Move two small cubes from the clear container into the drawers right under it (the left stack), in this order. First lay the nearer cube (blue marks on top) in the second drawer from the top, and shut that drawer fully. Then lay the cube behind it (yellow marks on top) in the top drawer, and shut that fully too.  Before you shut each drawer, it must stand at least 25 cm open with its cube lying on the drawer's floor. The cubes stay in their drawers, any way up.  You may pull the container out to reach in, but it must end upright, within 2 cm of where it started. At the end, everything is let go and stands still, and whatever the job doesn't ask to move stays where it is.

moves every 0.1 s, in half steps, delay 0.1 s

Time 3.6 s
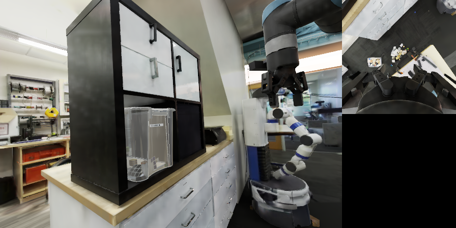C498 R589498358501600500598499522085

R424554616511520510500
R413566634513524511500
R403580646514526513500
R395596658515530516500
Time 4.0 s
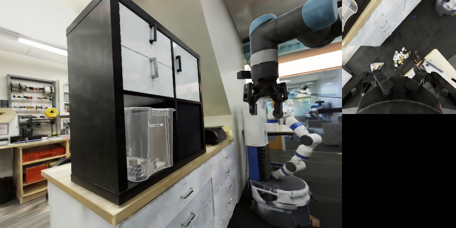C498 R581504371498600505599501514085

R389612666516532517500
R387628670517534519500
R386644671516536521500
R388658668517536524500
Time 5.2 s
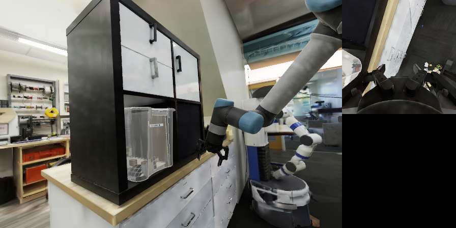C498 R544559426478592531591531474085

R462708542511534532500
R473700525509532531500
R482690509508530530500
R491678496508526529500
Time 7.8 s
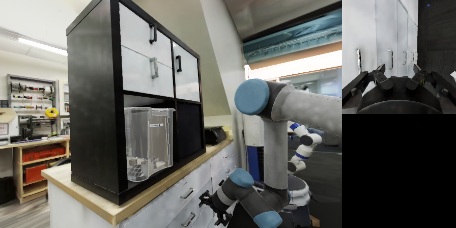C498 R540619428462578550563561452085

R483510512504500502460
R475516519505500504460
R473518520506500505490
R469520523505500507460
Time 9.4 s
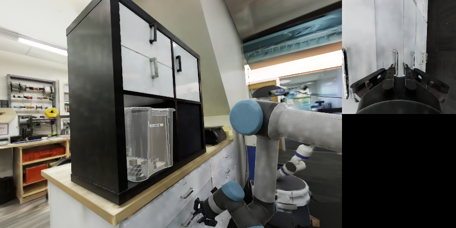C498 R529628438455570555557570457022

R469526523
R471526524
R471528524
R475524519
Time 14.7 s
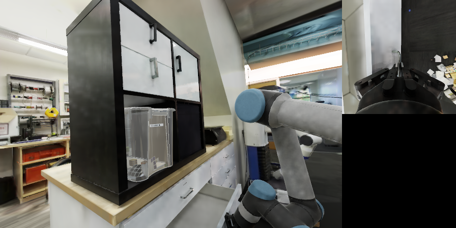C498 R564635413475588540571545446007

R540500468495500493493
R540500468495498493493
R540500468493498492493
R539500470493498492493
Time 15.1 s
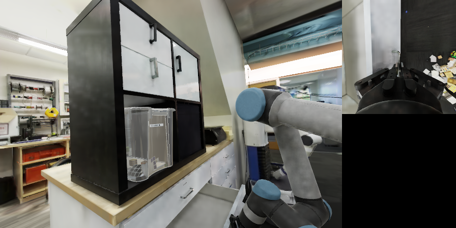C498 R569635409478590539573542445008

R535500473495500493493
R532500475496500494493
R525500481
R519500485
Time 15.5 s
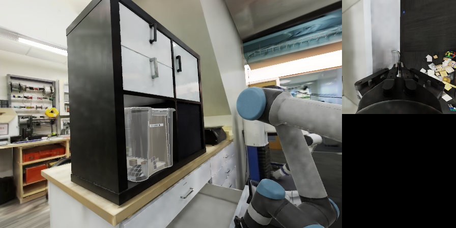C498 R573635406480591537574539445007

R515500487497500496514
R513500491499500497510
R511500492499500497510
R508500493499500497510
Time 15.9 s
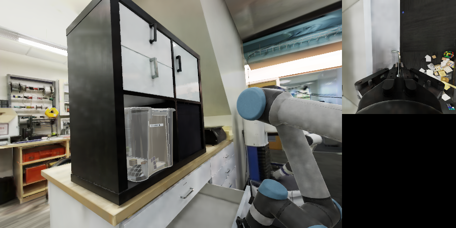C498 R574635405480591536574538445009

R507500495498500499507
R504498497
R505488494
R506476492
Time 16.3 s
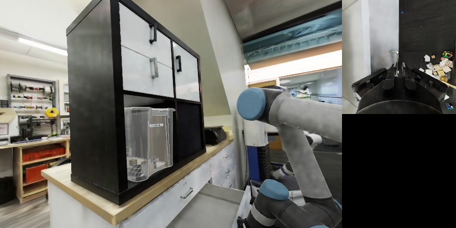C498 R575635404481591536574537444017

R506466487
R505464489
R505462489500500500530
R507460490500500500530
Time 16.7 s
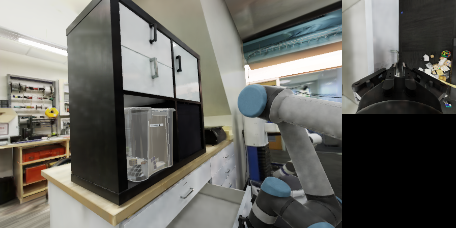C498 R576632403481592535574537444017

R509460491500500500530
R512458493502500501530
R514456494502500501522
R516454494502500501507
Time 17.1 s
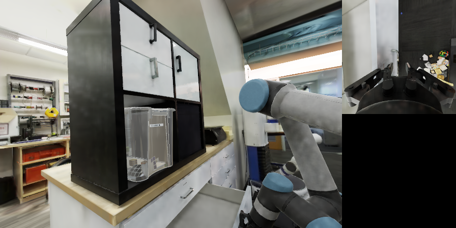C498 R578628401481592535574537444043

R516452494
R516452494
R516450494
R516450494
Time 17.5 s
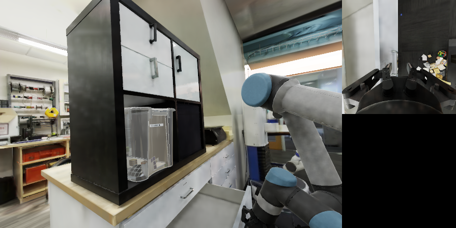C498 R580623400481592535574537444047

R516452494
R511462496
R507474499
R502484501
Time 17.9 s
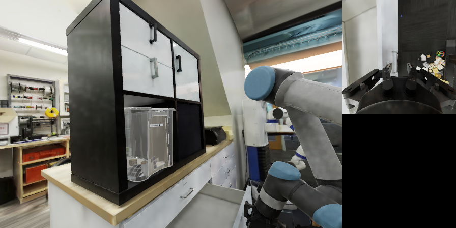C498 R582618399481592535574537444047

R501490503
R498492504
R498494504
R498496504
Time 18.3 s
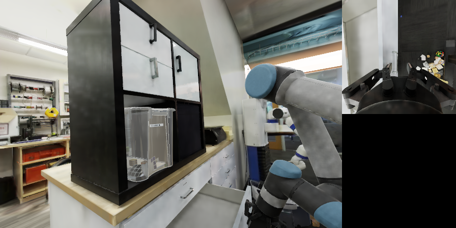C498 R583616399481592535574537444047

R498498504
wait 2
R492494507
R470478525503498504500
R435452551505498507500
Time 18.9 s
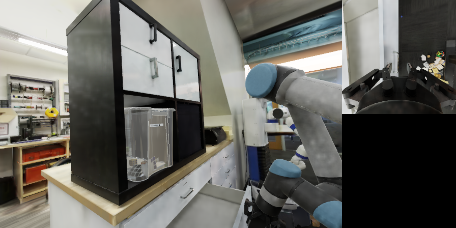C498 R582616399481591536574537444047

R392414577509496513500
R346366599513496520500
R303310609515494525500
R334336586512494521500
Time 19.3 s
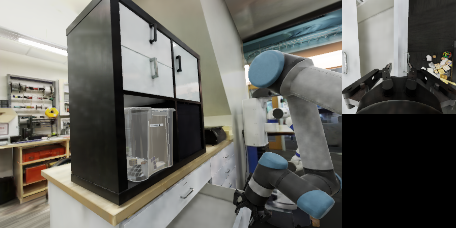C498 R571607408476589539573543447047

R309288579513494524500
R358336549509494518500
R331280542509494522500
R370326526507494517500
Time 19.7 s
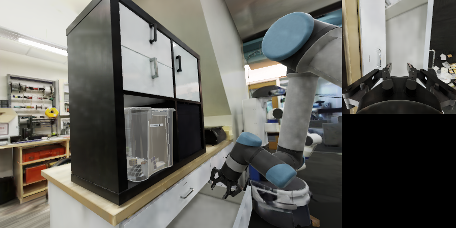C498 R550585418467584542570552451047

R340260514507494521500
R377310503505494518500
R352242484507492523500
R387298481505494518500
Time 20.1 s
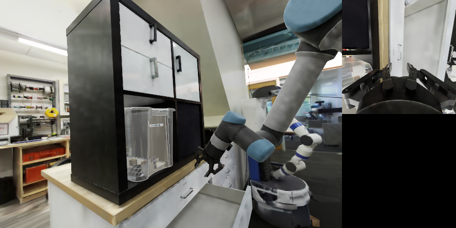C498 R533560421459580544566559454047

R372236458505492522500
R404296460505494518500
R397244437503492521500
R424304446503494517500
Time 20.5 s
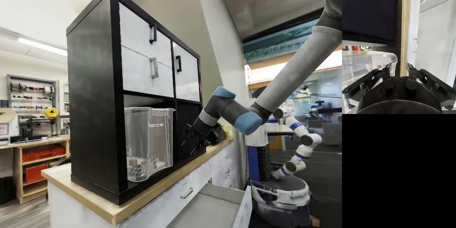C498 R519533418452575545562565457047

R423266425502492519500
R430254411501492521500
R446302423501494516500
R456312421501494516500
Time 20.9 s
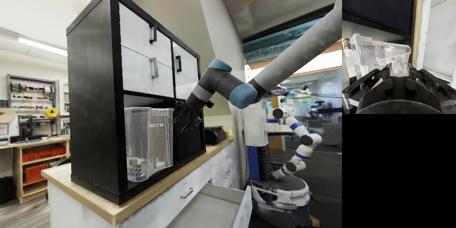C498 R510506410445571544558570460047

R469356436501496512500
R481400453500496509500
R486438469
R492466480
